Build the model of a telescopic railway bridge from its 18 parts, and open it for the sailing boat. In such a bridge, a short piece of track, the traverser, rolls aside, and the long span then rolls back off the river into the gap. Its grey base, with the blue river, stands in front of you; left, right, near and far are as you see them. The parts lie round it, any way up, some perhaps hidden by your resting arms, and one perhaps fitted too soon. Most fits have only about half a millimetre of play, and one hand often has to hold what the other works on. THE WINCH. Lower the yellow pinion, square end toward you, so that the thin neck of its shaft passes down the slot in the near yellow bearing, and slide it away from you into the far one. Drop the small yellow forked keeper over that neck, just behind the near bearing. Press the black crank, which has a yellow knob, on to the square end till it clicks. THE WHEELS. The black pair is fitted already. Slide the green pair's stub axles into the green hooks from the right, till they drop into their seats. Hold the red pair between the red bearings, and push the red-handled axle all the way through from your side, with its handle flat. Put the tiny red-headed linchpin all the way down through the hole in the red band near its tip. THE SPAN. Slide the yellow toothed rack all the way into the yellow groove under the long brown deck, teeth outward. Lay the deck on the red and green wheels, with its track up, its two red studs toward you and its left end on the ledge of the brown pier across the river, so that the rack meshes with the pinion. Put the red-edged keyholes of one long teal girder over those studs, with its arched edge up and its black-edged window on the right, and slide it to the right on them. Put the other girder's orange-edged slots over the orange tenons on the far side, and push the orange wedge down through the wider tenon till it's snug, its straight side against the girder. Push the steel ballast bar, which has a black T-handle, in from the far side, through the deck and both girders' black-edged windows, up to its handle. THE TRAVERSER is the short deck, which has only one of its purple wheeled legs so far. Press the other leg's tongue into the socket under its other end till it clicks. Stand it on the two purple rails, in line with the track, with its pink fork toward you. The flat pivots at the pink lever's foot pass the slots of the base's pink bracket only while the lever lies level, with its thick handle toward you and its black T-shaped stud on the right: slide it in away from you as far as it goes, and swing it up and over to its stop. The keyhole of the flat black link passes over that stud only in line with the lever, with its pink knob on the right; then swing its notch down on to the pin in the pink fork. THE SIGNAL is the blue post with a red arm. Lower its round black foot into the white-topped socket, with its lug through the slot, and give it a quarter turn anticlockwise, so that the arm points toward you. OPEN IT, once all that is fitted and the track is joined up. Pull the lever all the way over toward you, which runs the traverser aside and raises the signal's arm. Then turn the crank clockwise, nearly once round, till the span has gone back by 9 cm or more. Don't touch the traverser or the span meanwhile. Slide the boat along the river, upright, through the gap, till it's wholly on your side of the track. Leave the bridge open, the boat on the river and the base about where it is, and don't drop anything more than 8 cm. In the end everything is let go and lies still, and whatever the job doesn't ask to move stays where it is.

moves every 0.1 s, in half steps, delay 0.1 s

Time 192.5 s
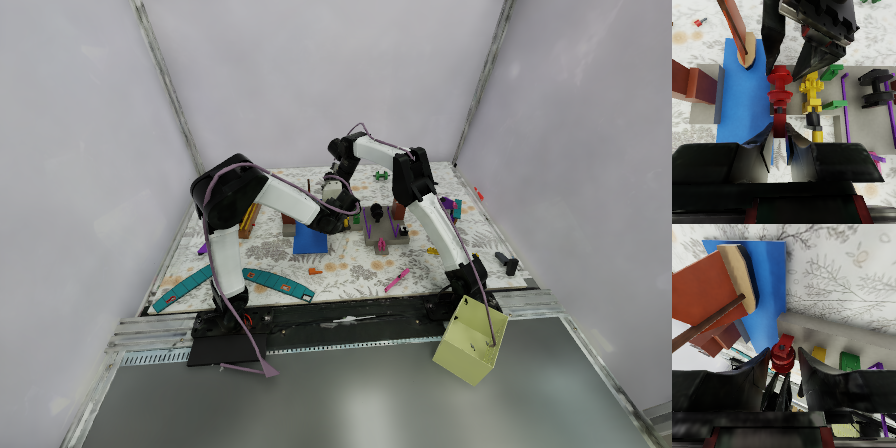C543 R496667449461592498592540505044 L497664428495553585600499506020

hold
hold
L502498507
L501498511
L502498510
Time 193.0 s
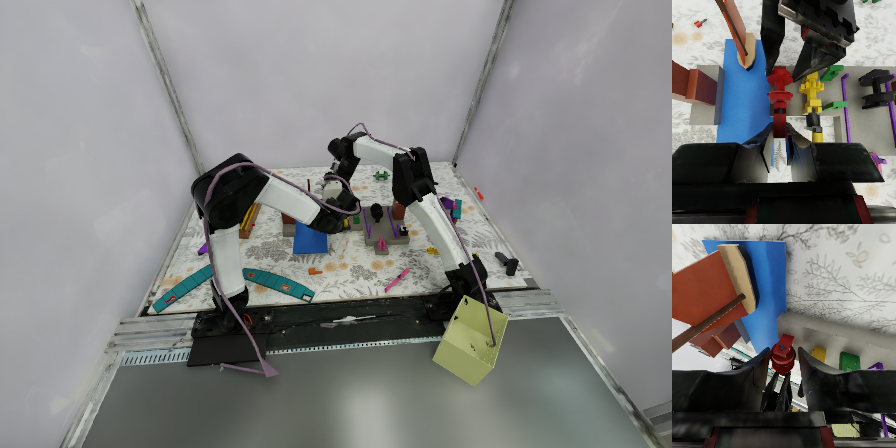C543 R496667449460592498592540505044 L497664428495553585600499506020

L502498504
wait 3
L502498507
L502498510
L502498510
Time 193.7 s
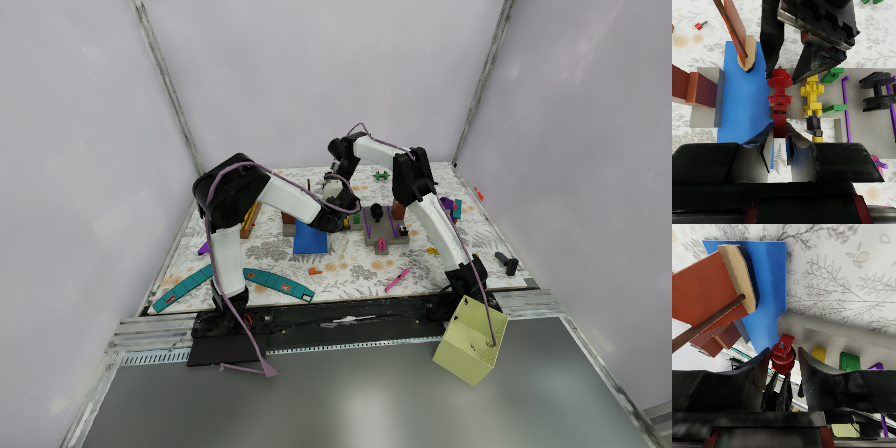C543 R496667450460592498592540505044 L497664430495553585600500506020

L502498507
L503498503
hold
hold
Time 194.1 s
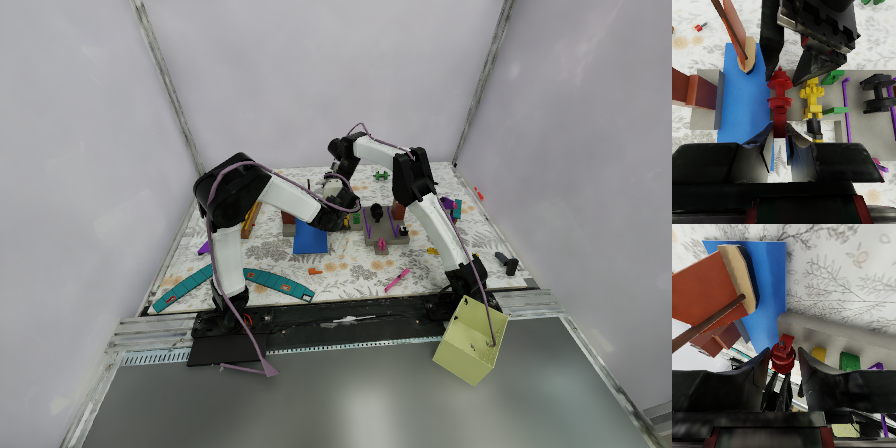C543 R496667450460592498592540505044 L497664430495553585600500506020

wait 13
L501500496500500500490
L499498492500500503490
L499498492
L499498492
L499498492500500503517
L499498492500500503517
L499498492500500503516
L499498492
L501498493
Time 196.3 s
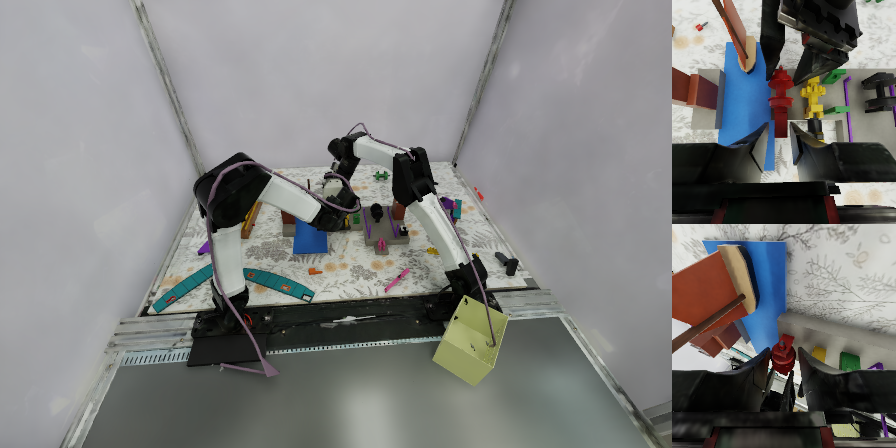C543 R496667450460592498592540505044 L497665430494553584600501506035

L501496496
L501496498
L503498497
hold
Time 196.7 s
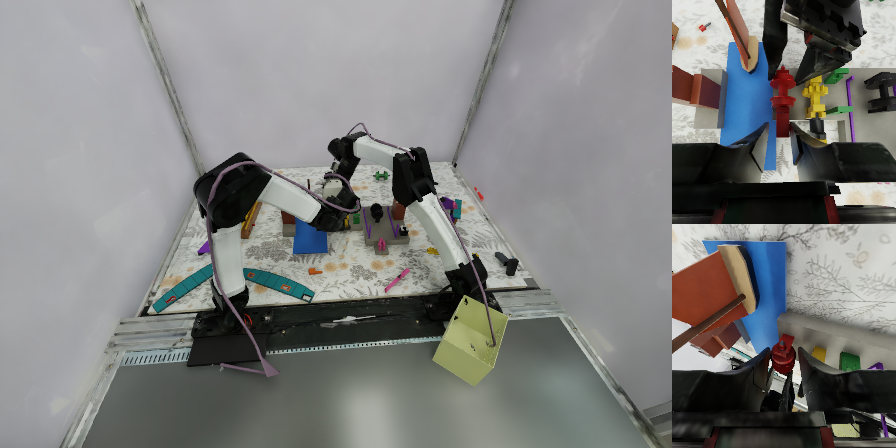C543 R496667450460592498592540505044 L496665430493553585600502507035

hold
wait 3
R504492501 L500490500
R509484505 L500482500
R513468509 L500466500
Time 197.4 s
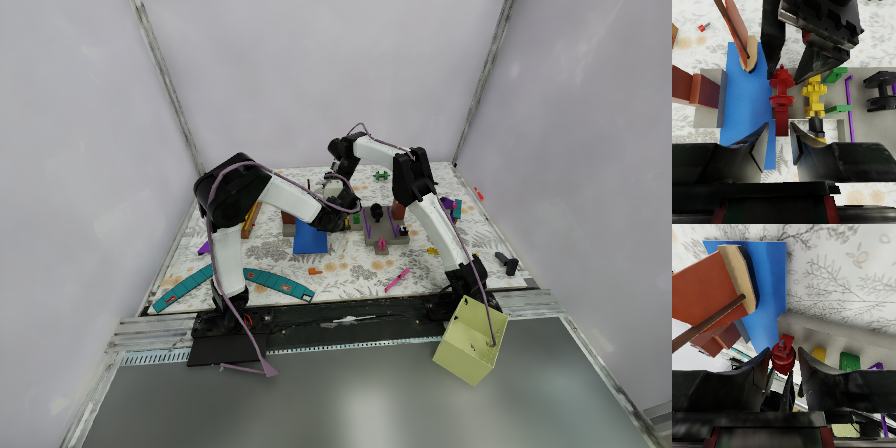C543 R496666450460592498591540505044 L496665429493553584600503506035

R521458513 L502448501
R533458510 L498436509498504499500
R543474505491500495500 L488434514494508500500
R569504493484502491500 L469450524484518510500
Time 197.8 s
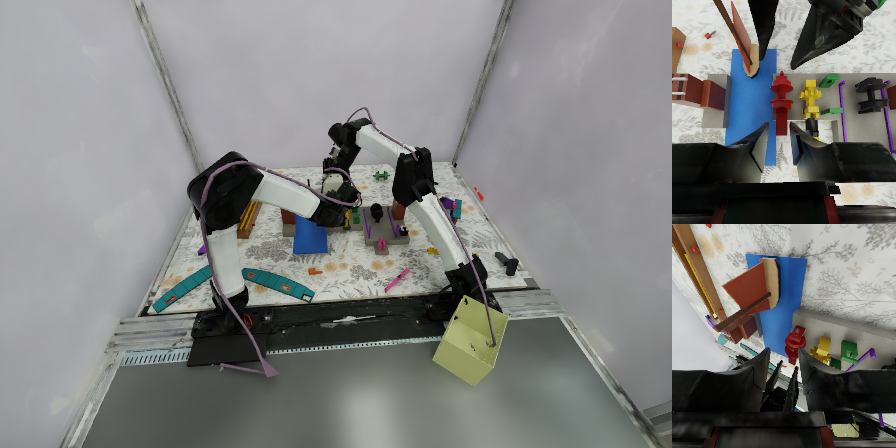C543 R495651454454589507589545509044 L497657430494552585600501506035

R587522485482504490500 L454464535474528518500
R599518474491502492500 L445480542470534522500
R595480481511498499500 L451488539469538524500
R580452495528494508500 L461494530470540522500
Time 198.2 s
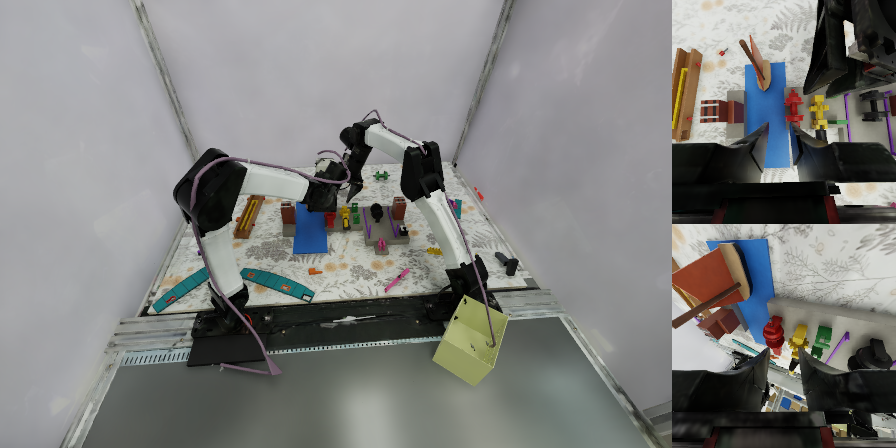C543 R510656448462592497592538502044 L488651437495560580600509500035

R572450499541488511500 L460496534472542521500
R575474493543486505500 L454500542470544519500
R567498489536486502500 L457508537472540518500
R562502495538486499500 L456518542470540516500
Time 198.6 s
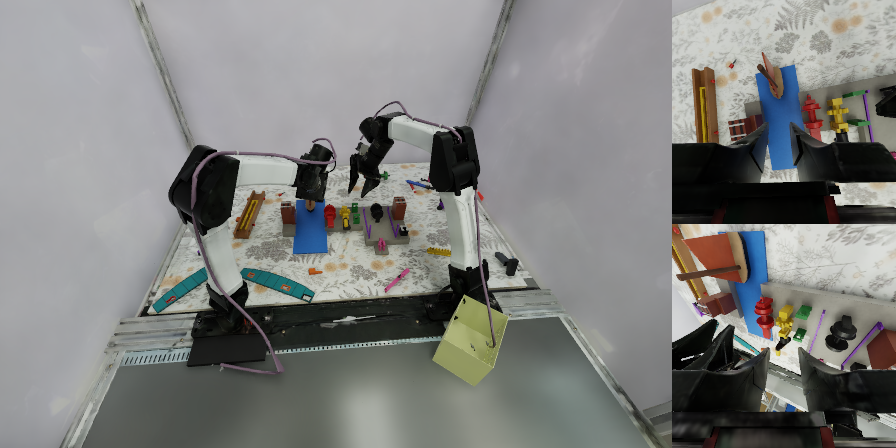C543 R521646444456589511590542513044 L479647445500567574598516487035

R558500500543486500500 L455532540467542517500
R559506495539488497500 L456534539469540515500
R559502495539490497500 L449536544468540512500
R556498503539492497500 L451538545467542508500
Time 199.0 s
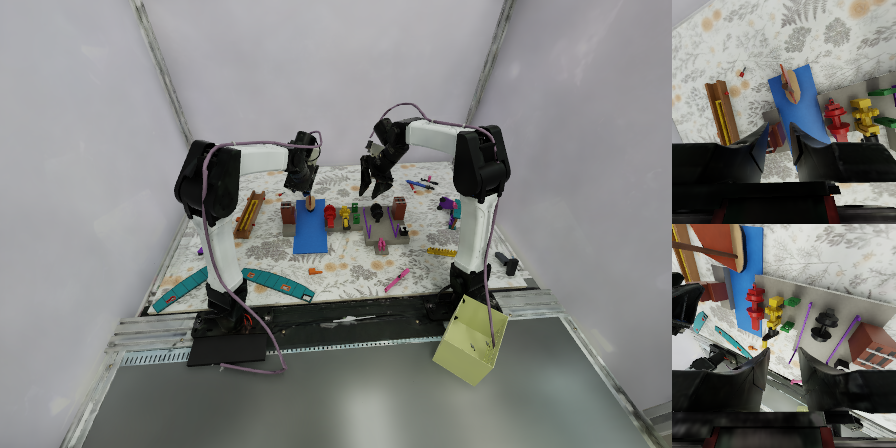C543 R528644440454586523588541525044 L470649452502575566594521473035

R554504502538492496500 L453538549466542505500
R544508504531494495500 L451544551467542501500
R535512509524496494500 L452550546467542498500
R528516511519498493500 L455554546468542494500
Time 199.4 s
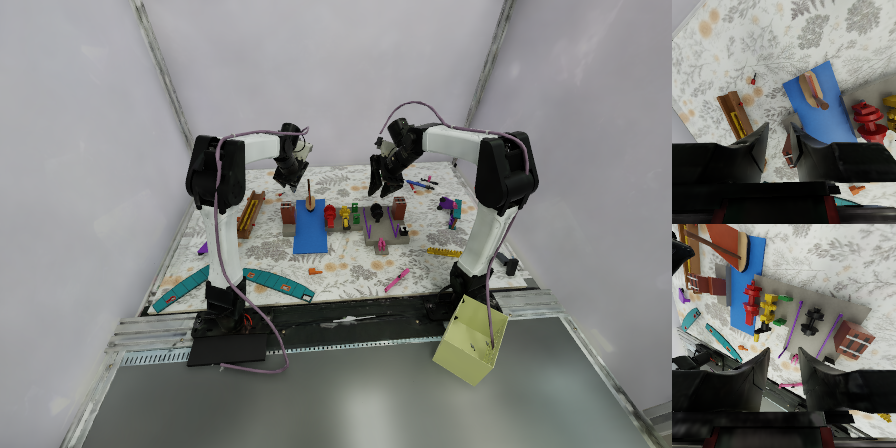C543 R534641438452580535586537535044 L459652462507583556589520460035

R524522512512498492500 L475544529475536495500
R521526510507500492500 L478546531479536490500
R518522513504502493500 L481548534479536487500
R516524512502502494500 L477548554480538483500
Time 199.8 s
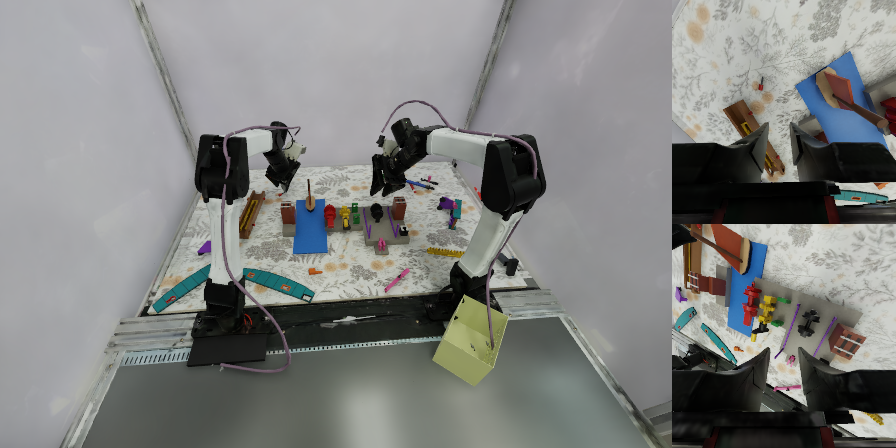C543 R534641438452579538586535538044 L454656469513587547584515448035

R516524509500502494500 L477546539483530486500
R516524509500502494500 L482550524485530484500
R513522506 L495544515486532483500
R509520502 L501534530493532481500
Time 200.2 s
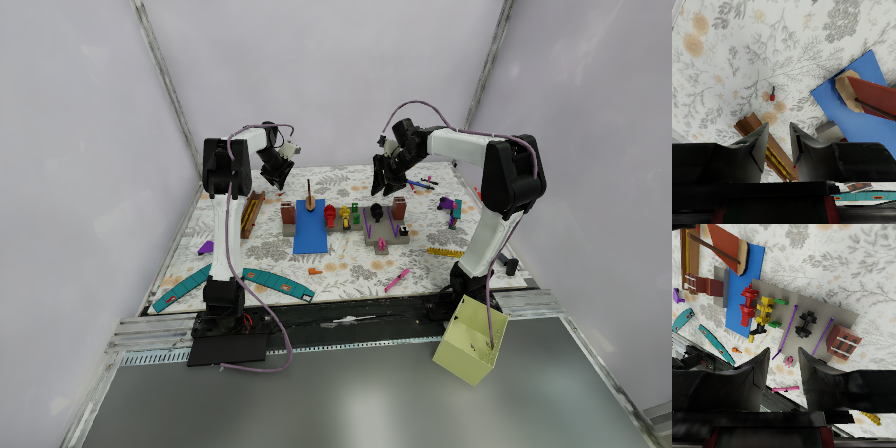C543 R536642439453579539587533537044 L448662477520589541579510440035

R504514501 L498534527494526482500
R502510501 L495540515492524482500
R499506502 L501536508490522484500
R499506502 L507530511493520484500
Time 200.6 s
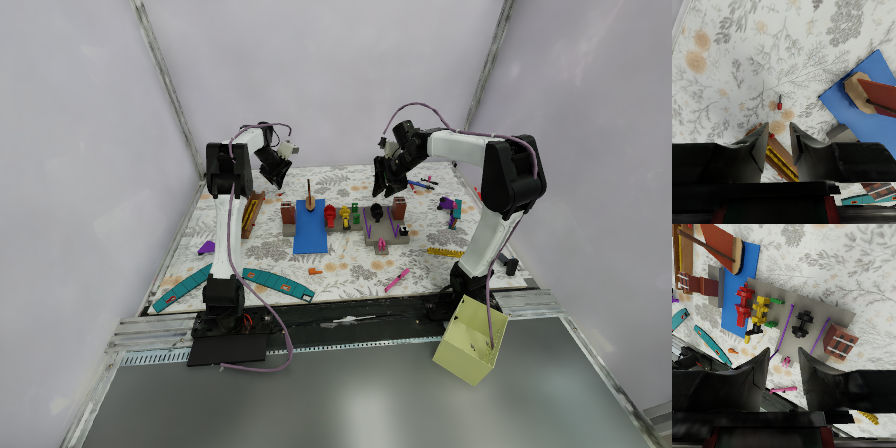C543 R537643439454580539587532537044 L445664482526588539575507434035

R499506502 L508530507495518485500
R498504499 L508530499493516484500
L511530499495514485500
L514530502496512486500
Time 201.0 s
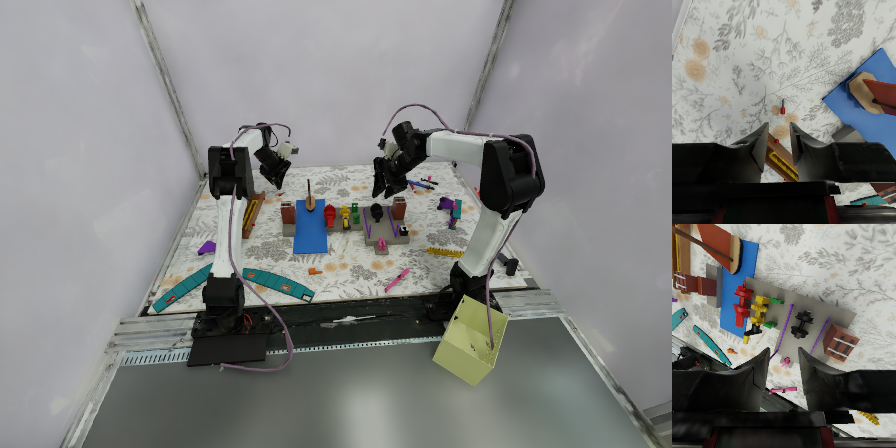C543 R537644439454580538587532537044 L445666484529588538572506431035

L518532500495510488500
L518528500495510488500
L518526500496510489500
L517522499496510489500
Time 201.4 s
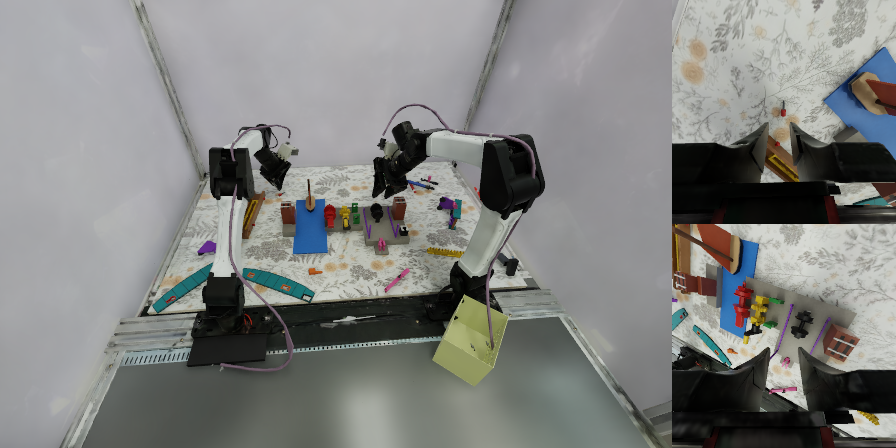C543 R537644439454580538587532537044 L445668485530588537572505430035

L518518497496510489500
L518518497496510489500
L518518497496510489500
L515518495496508489500
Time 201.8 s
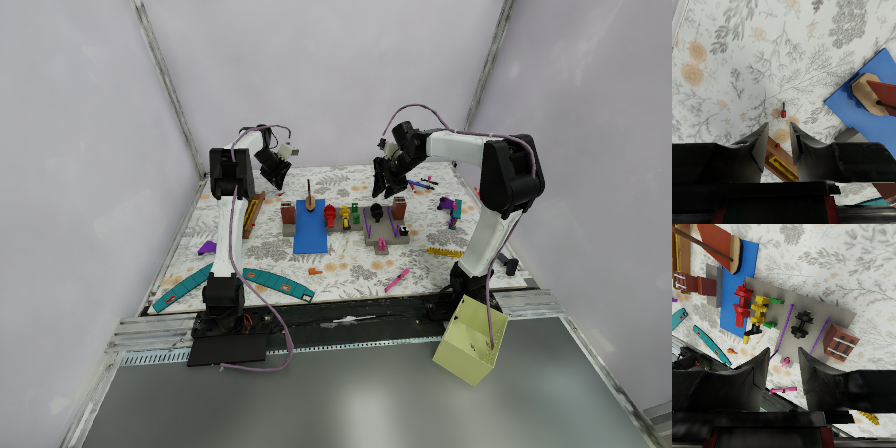C543 R537644439454580538587532537044 L446668485531588537571504429035

L512514495497506492500
L507504495498502493500
L501502496
L498502496
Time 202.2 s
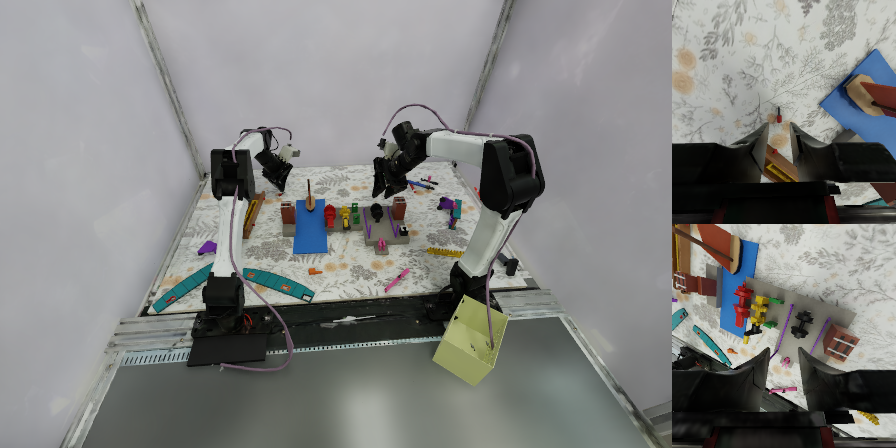C543 R537644439454580538587532537044 L448669484536587535568501427035

L495504496
L494504498
L494504498
L494502498
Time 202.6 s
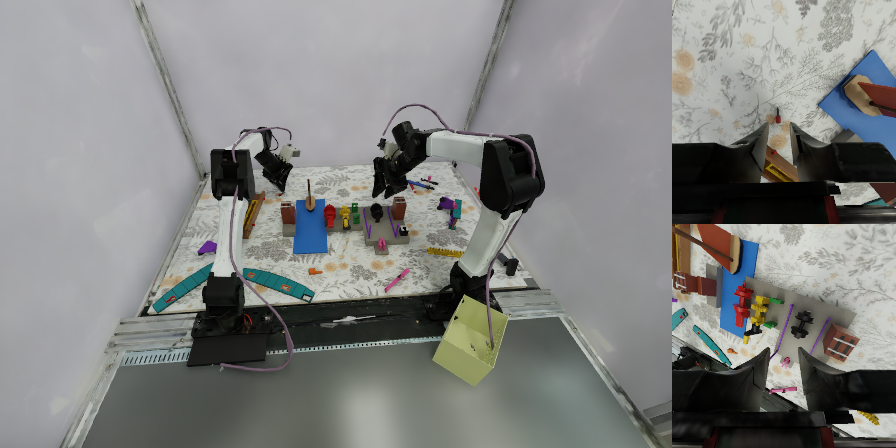C543 R537644439454580538587532537044 L448670484536586535569500427035

L497502497
hold
L499496502
L499494504
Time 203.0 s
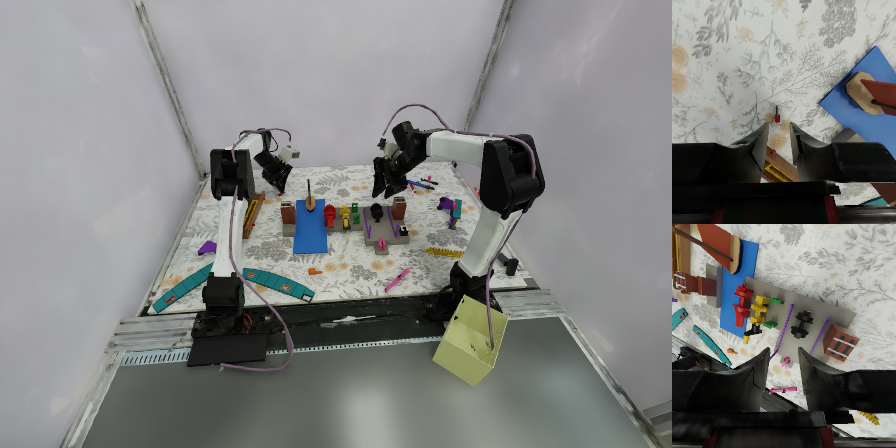C543 R537644439454580538587532537044 L448671484536587533569499427035

L499492504
L499492504
L499492504
L499494504
L499494504
L499494504
L501498511
L503504518504500501500
L505512522
L507522522
L508534518
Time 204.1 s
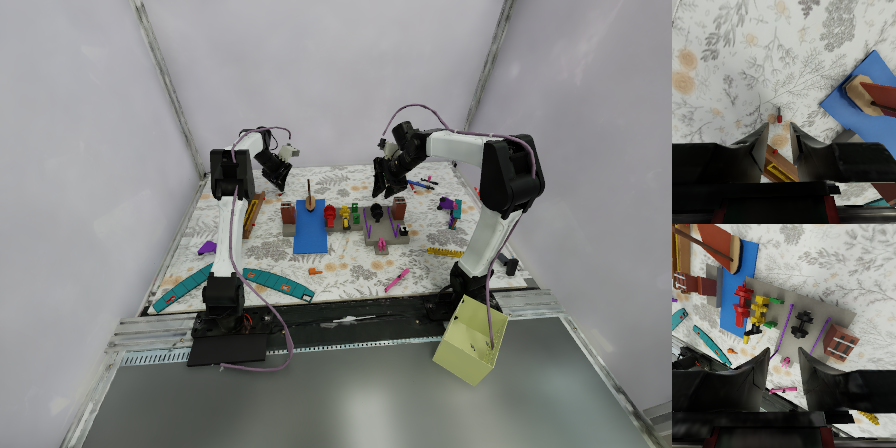C543 R537644439454580538587532537044 L448669486536586536569501427035

L511538515
L512532513
L514526515
L515524516
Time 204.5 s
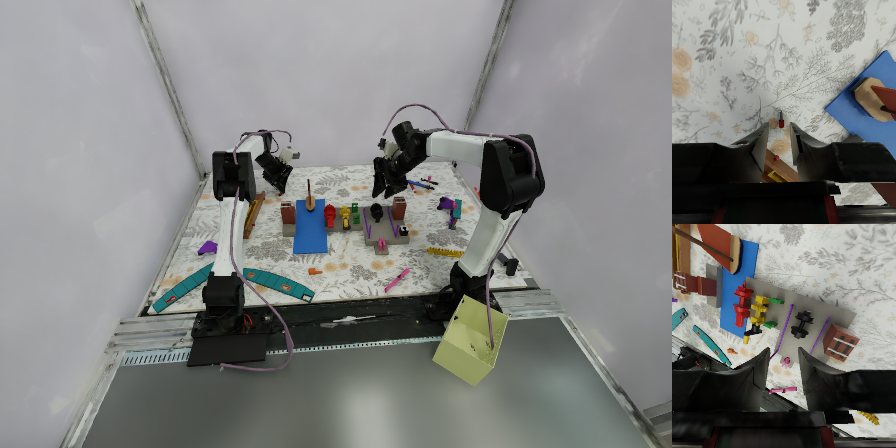C543 R537644439454580538587532537044 L448673486536587535569500428035

L514522515
L512520513
L511518509
L511514509
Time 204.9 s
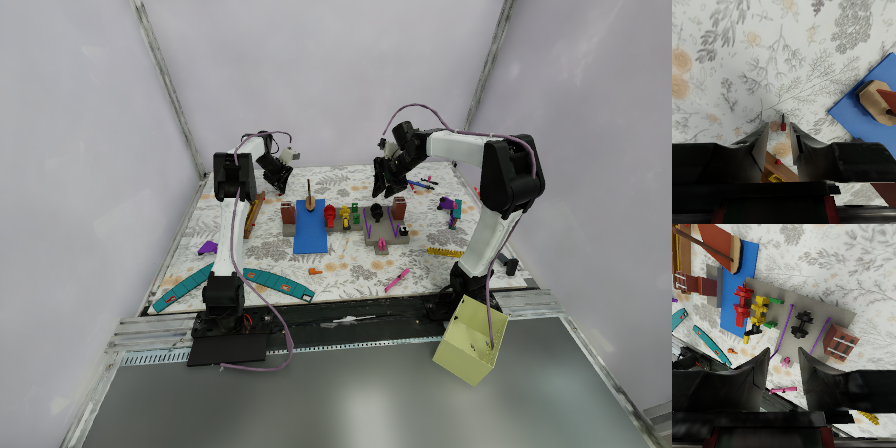C543 R537644439454580538587532537044 L448674487536586535570500428035

L511512509
L510512506
L507512501
L504506498
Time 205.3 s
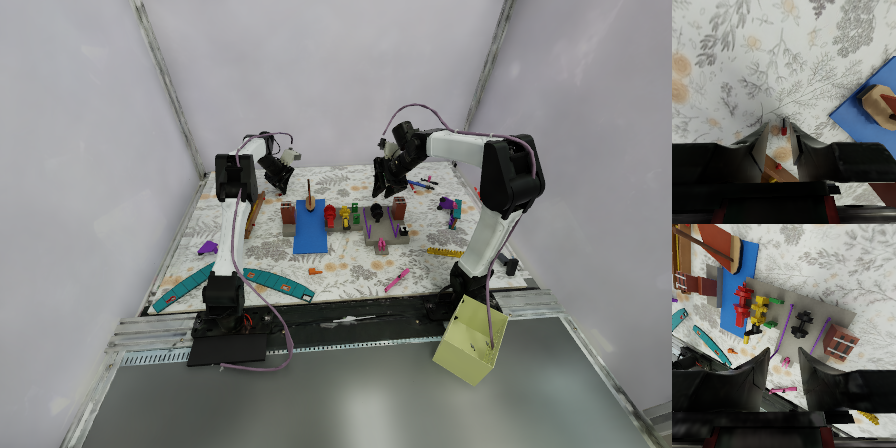C543 R537644439454580538587532537044 L449676488536587535569501428035

hold
hold
hold
hold
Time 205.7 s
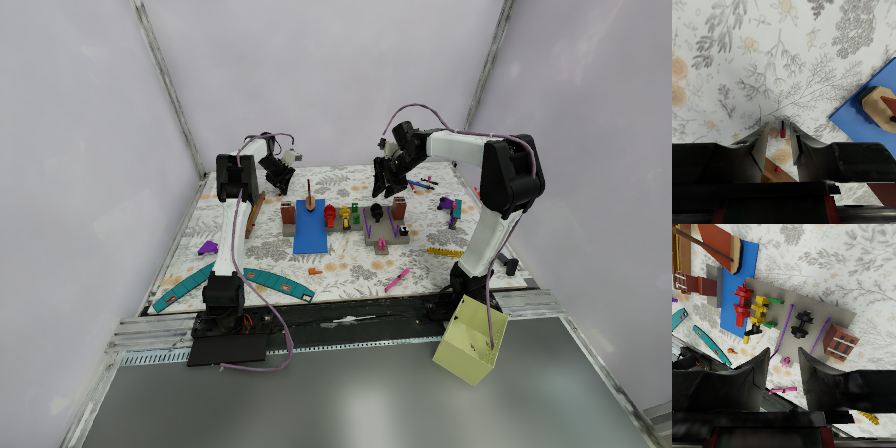C543 R537644439454580538587532537044 L449676488536586535569501428035

L498498499500500500464
L498498499500500500464
L500498497500500500476
hold
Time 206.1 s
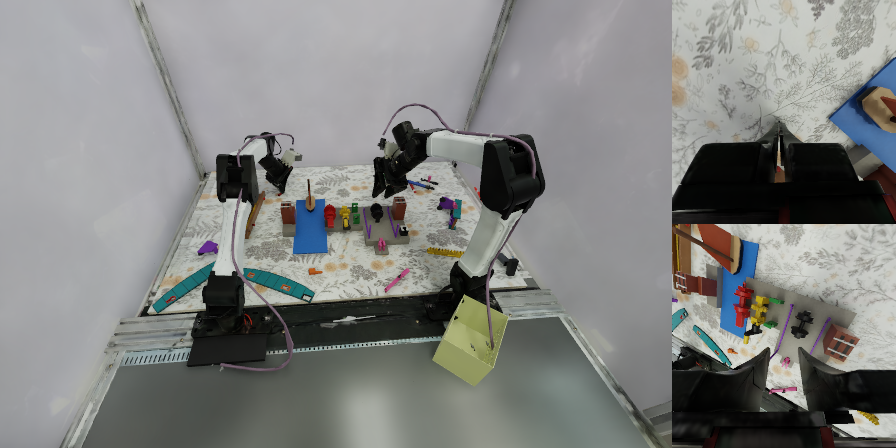C543 R537644439454580538587532537044 L449676488536586535569501428003

hold
hold
hold
hold
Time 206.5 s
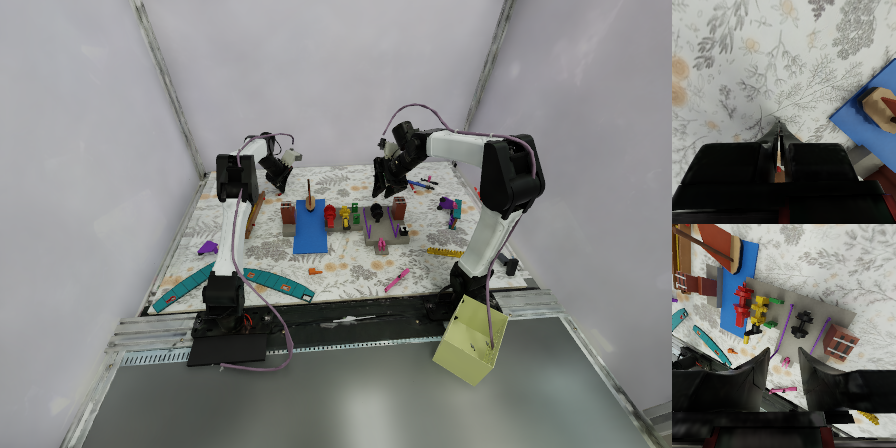C543 R537644439454580538587532537044 L449676489536586536569501428003

hold
hold
hold
hold
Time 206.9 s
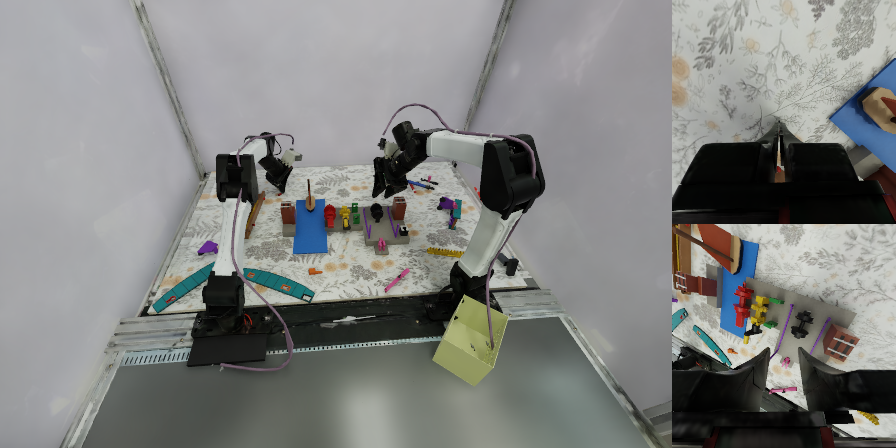C543 R537644439454580538587532537044 L449676489536586536569501428003

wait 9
R495498493507498498500 L500492497
R490494484513494498500 L500484494
R485488469525488495500 L503466490495494496497
R476480461539484494500 L507448485494490495497
R469474460551480493493 L517438477489478488497
R469470463557478491493 L525428474487468481497
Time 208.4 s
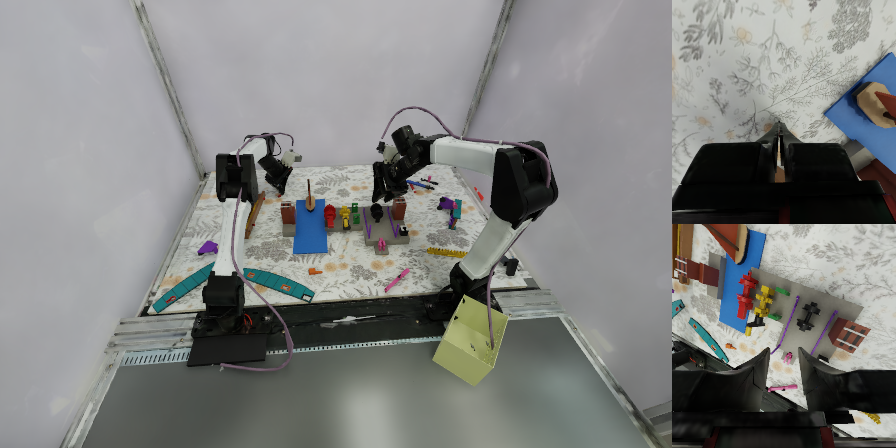C543 R534643429452577542585528546042 L449676484536588530571495430003

R468466470562480492492 L533420471485460477497
R470468474562482492500 L538420464484456476497
R470466474562484495494 L545430457480456475497
R470462474564484497500 L547440451477456472497
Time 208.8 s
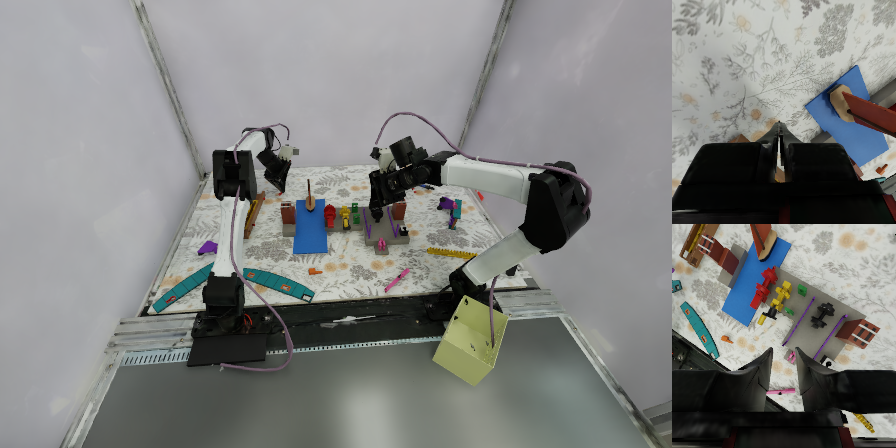C543 R530639419447566554578513561034 L452667478536589529583484446003

R464460474564486499494 L551446449474456472497
R461456475566488504500 L551446446472454471497
R449452480563494509500 L553444448472454474497
R441450486562498514500 L557442446472454474497
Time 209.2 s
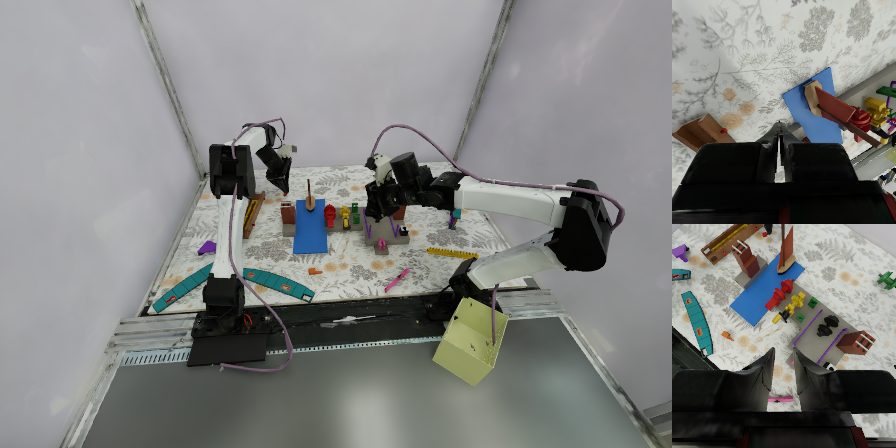C543 R524636410439550562570496572028 L458662469538589523590470468003

R436452503557508517500 L558440445474454475497
R438456520551516520500 L561442441471454475497
R453464539537518518500 L564444441471454478497
R468472546527518515500 L565444443471454478497
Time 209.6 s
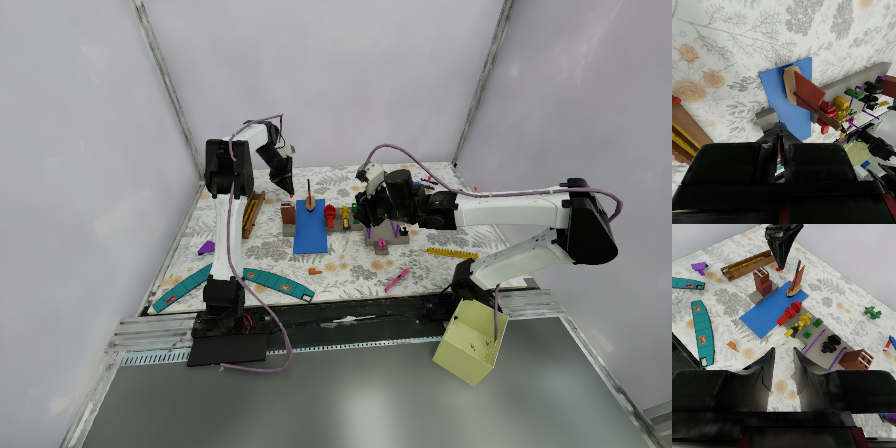C543 R515633407436533569569485571028 L465656459541590518591460493003

R485474539518514510500 L569450438470454480497
R491476529513510509500 L570452436470454480497
R496484520512508505500 L554460459479464482497
R496488517509508502500 L555460463480466483497
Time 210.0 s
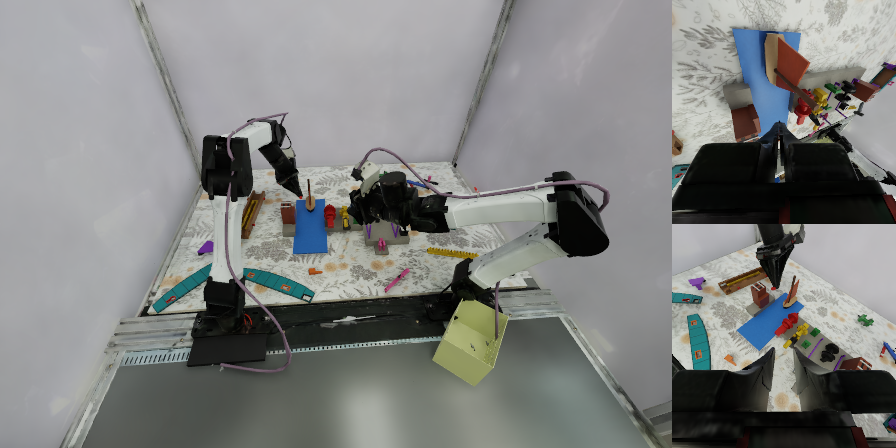C543 R513631410436527572571485569028 L474651448542590512588456517003

R498492517507508501500 L559462461479464482497
R498496514507506501500 L554470465480470486497
R498494514507504501500 L559466461480468483497
R498492509504504501500 L568460464480468483497
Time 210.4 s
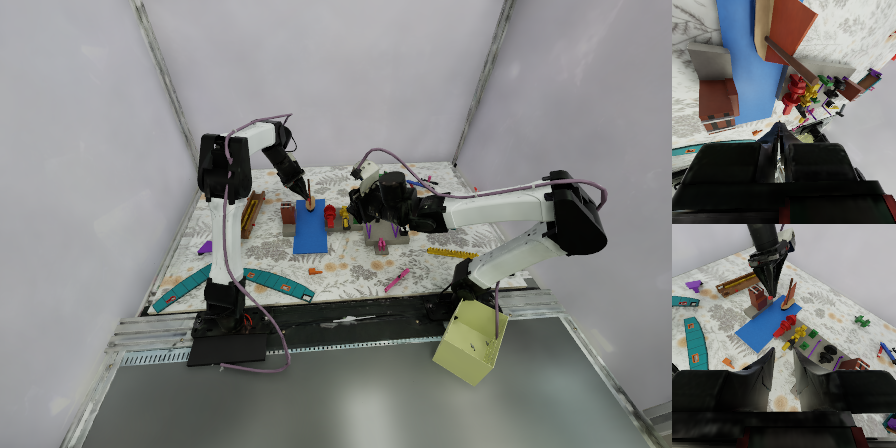C543 R512630411438525574573484567028 L480648441544589508583456535003

R499496504 L561466466482472484497
L568464466480470483497
L571464463477468480497
L562470471480472483497
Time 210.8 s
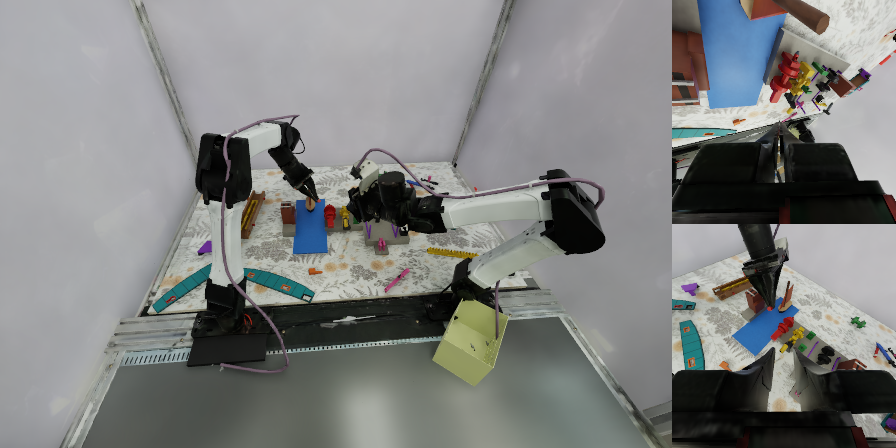C543 R512630412439524575574483565028 L488645432546589503576459551003

L564466471477472483497
L564466478479474482497
L561470476477476483497
L555474476476478485497
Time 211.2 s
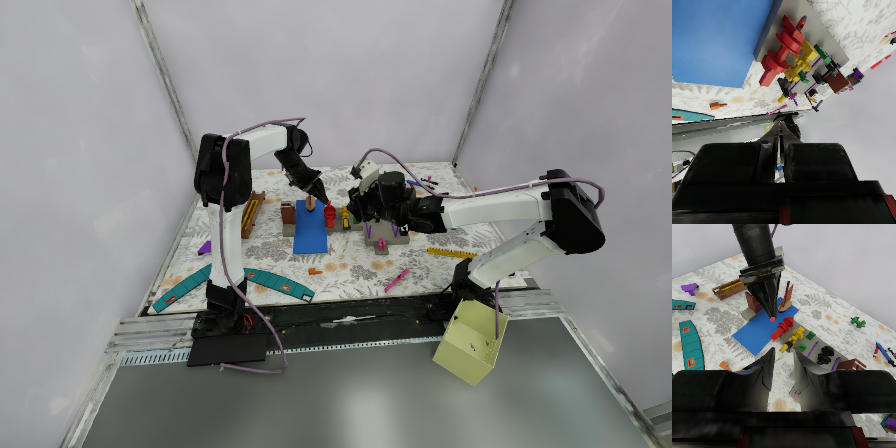C543 R512630412439524575574483565028 L496643426550587498568463564003

L548474484480480486497
L542476488482484487497
L535478490485486487497
L531480492488488490497
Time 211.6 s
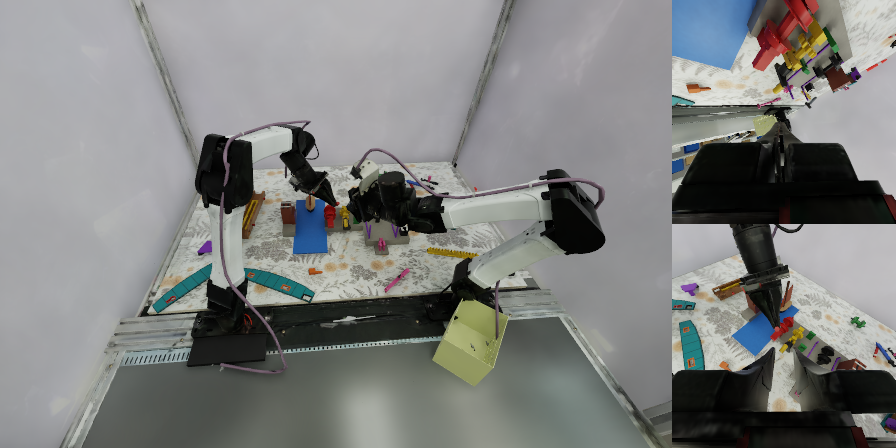C543 R512630412439524575574483565028 L501641423552585494561468572003

L526482494489490491497
L525482492489492491497
L525480492489494491497
L525482492489494491497
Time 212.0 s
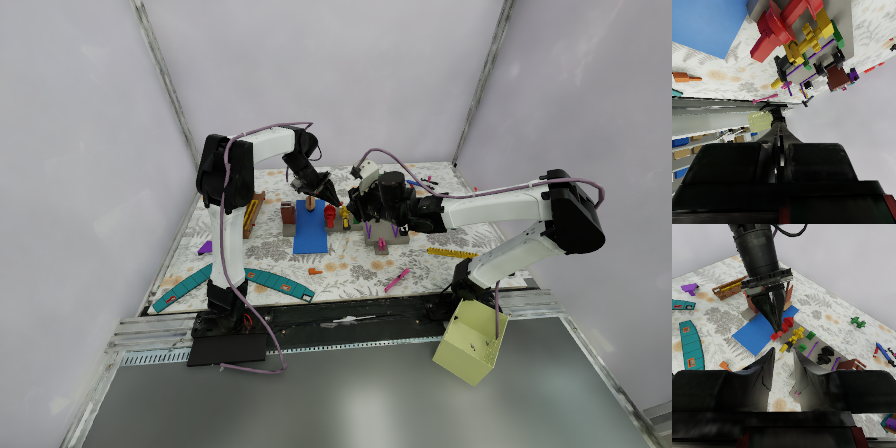C543 R512630412439524575574483565028 L503641421553584492558471576003

L521482494492496491497
L517484499494496492497
L513486500497498492497
L511486502498498493497
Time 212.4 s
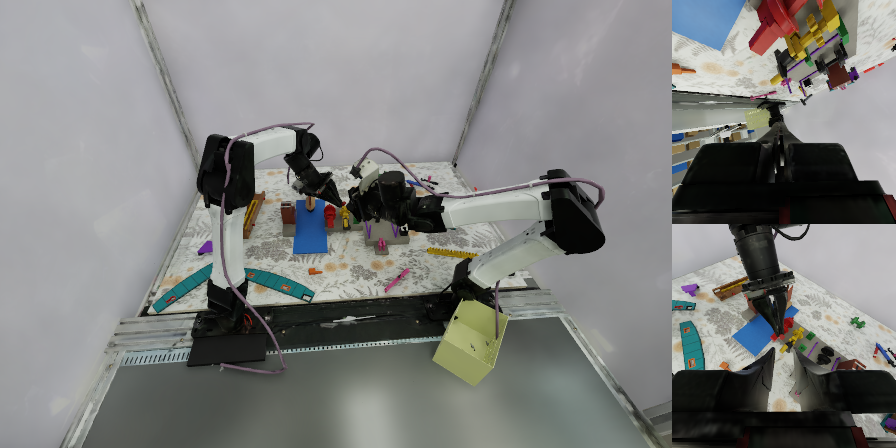C543 R512630412439524575574483565028 L505640420554583490556473578003

L510486501498500493497
L510488501498500493497
L509488502500500494497
L507490504
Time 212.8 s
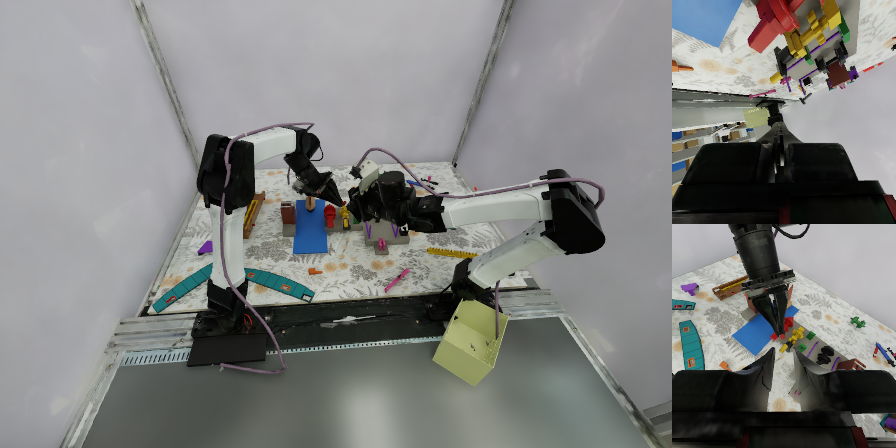C543 R512630412439525575574483565028 L505640420556582489556473579003

L506492505
L505494504
L503494505
L503496505
